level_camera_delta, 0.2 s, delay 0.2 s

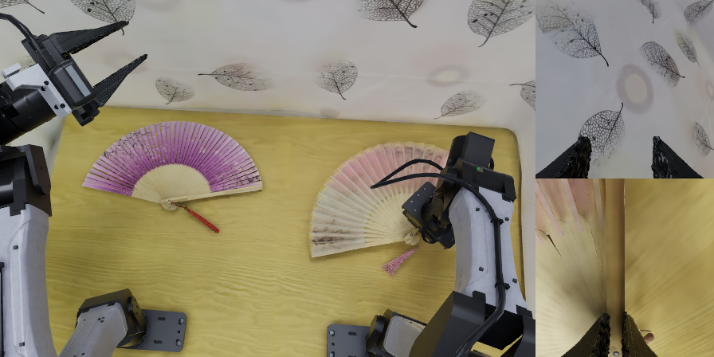R 287 804 213, 3 100 6, 67 2 -74, 10. L -158 416 320, 85 -11 52, 47 62 -63, 39. Camera 876, 0 93 36, 100 0 0

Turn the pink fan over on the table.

R523430507520466473495 L507502499491502506501
